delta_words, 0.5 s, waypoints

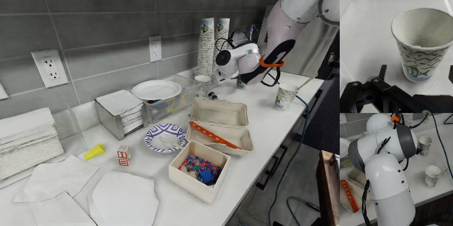R 416 360 948, 55 53 65, 73 7 -68, 88. Camera 430, 0 54 84, 100 0 0

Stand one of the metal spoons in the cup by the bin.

R left 62 up 10 near 69 tipnear 16 cw 15 tipleft 31
